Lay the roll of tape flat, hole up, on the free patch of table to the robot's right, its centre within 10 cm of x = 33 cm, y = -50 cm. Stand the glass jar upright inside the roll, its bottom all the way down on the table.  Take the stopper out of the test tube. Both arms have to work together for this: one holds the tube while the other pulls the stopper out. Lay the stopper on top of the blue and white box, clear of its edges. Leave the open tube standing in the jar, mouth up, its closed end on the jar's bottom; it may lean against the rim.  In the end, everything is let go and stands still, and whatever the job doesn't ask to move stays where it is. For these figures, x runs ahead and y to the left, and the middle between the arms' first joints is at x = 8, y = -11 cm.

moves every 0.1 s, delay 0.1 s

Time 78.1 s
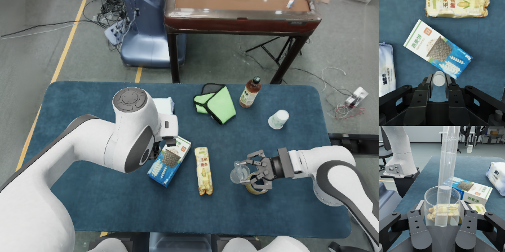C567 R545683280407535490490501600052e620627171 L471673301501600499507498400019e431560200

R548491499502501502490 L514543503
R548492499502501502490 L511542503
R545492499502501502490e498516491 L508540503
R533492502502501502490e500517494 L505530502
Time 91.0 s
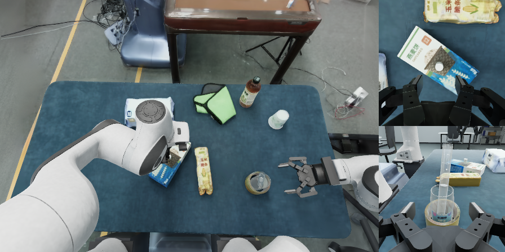C567 R585696278406534492491500600085e621639171 L477685302500600499508499400051e433560211

hold
hold
hold
hold
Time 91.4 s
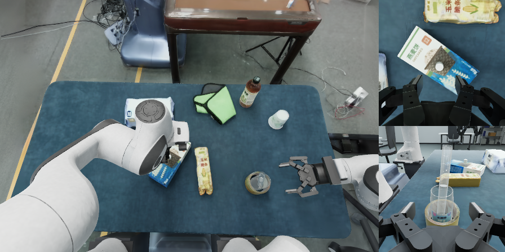C567 R585695278406534491491500600085e621639172 L477685302500600499508499400051e433560211

hold
hold
hold
hold
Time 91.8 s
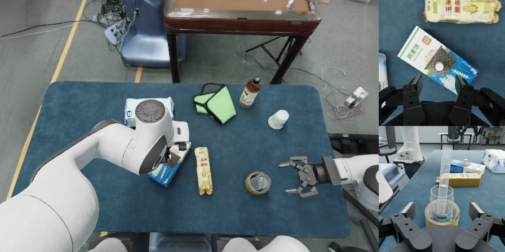C567 R585695278406534491491500600085e621639172 L477685302500600499508499400051e433560211

hold
hold
hold
hold
